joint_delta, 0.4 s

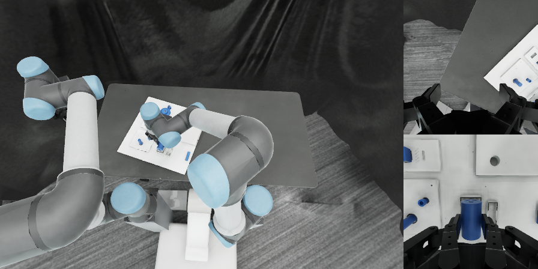R joints -140 -76 116 -131 -90 58, 299 176 73, -1 0 -100, -30 -95 0, 30. L joints -161 -104 112 -98 -90 -6, 321 501 274, 0 0 -100, 42 -91 0, 85. Camera -164 -27 1056, 46 0 -89, 2 -100 1

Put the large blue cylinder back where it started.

R445399611487498424470 L500500500500500500499
